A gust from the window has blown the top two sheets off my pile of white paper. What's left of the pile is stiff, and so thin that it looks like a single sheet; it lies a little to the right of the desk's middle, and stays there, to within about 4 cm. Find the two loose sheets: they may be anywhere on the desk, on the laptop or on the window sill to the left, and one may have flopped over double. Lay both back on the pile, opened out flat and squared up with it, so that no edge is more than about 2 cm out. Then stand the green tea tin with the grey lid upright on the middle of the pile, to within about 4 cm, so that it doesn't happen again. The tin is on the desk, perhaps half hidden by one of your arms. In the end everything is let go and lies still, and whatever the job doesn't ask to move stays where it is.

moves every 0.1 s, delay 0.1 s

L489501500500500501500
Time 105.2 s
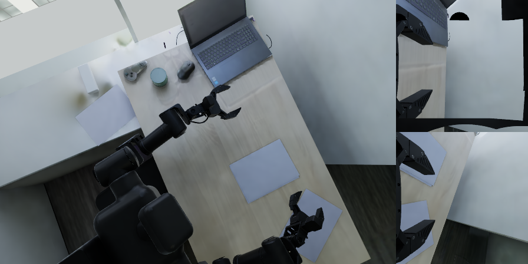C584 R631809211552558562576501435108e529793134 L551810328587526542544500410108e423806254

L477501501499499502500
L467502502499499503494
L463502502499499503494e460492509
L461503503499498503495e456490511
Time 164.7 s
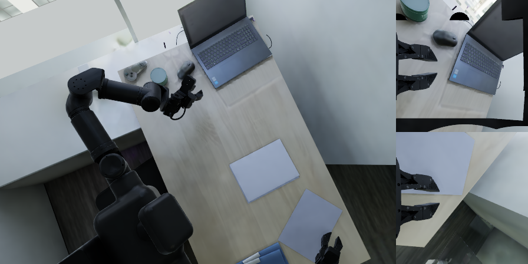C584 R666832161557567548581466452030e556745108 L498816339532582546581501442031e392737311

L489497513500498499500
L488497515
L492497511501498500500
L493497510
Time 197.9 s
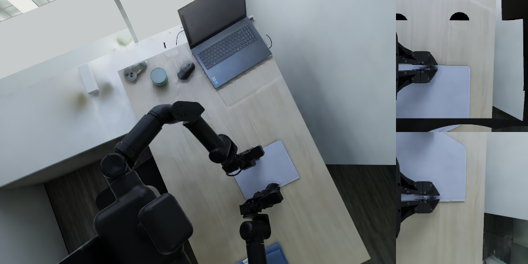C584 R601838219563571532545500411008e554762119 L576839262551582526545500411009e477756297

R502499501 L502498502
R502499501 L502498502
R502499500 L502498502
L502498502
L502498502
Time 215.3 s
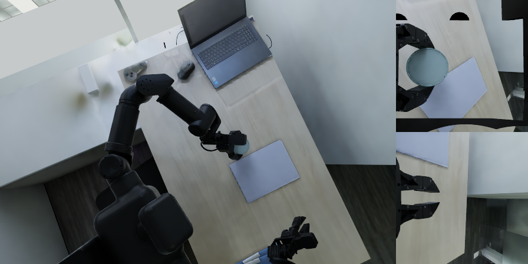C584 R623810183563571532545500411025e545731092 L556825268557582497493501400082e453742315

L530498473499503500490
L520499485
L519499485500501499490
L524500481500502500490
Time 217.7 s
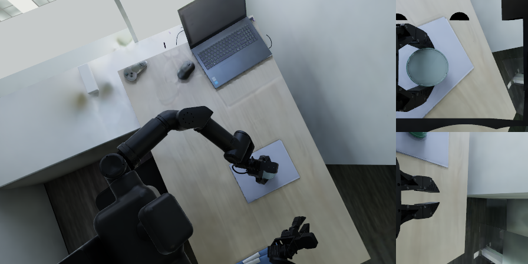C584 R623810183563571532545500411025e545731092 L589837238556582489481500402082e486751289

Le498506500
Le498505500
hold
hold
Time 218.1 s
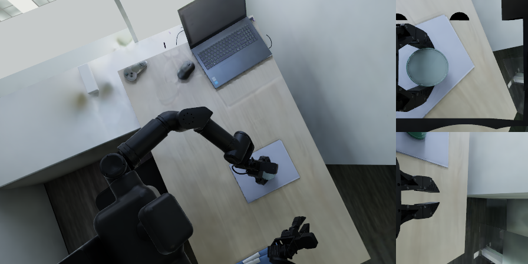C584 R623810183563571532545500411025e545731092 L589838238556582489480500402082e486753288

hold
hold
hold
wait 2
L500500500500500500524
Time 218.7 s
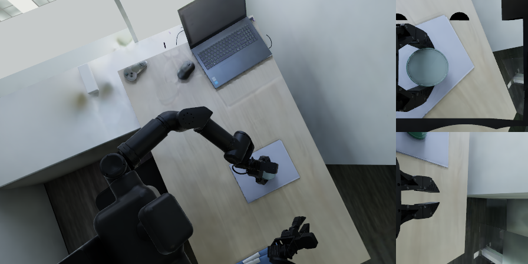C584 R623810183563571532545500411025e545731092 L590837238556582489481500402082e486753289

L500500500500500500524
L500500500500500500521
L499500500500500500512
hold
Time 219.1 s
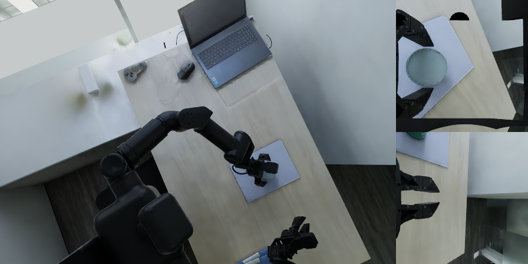C584 R623810183563571532545500411025e545731092 L590837238557582489481500402105e486753289

hold
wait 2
L497492500
L494484501
L491470503
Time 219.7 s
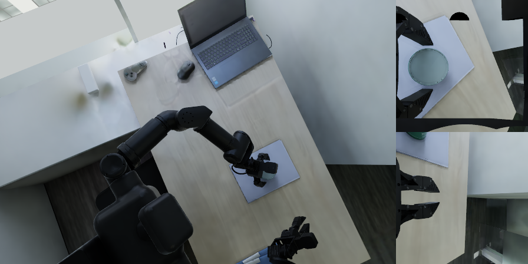C584 R623810183563571532545500411025e545731092 L588835238556582489481500402106e484751291

L488460503
L487455503
L485455502
L478454504
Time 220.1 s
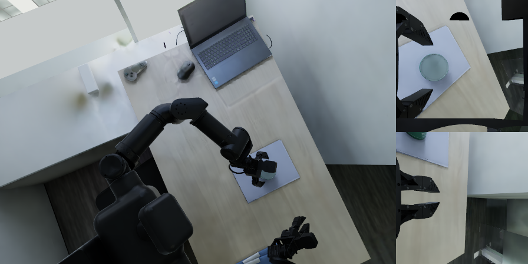C584 R623810183563571532545500411025e545731092 L582819239556582489482499402106e480744298

L472452505
L483469503
L495488500
hold
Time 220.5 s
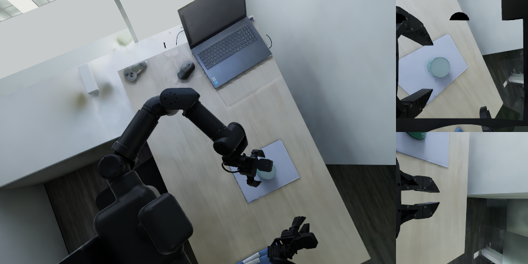C584 R623810183563571532545500411025e545731092 L575807241557582489481500402106e475739303

hold
hold
hold
hold
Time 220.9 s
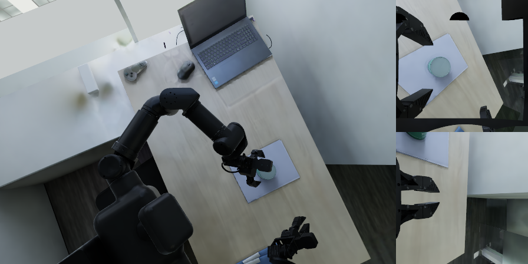C584 R623810183563571532545500411025e545731092 L575807241557582489481500402106e475739303

hold
hold
hold
hold
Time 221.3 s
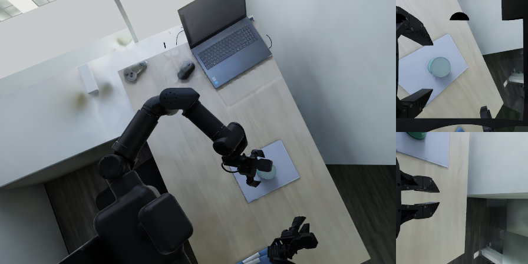C584 R623810183563571532545500411025e545731092 L575807241557582489481500402106e475739303

hold
hold
hold
hold
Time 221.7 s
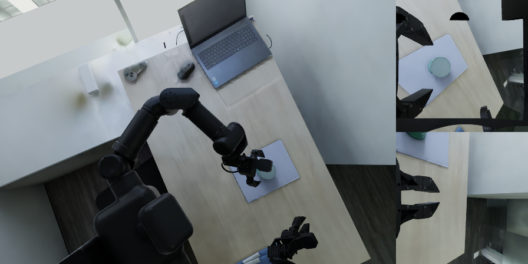C584 R623810183563571532545500411025e545731092 L575807241556582489481500402106e475739303

done
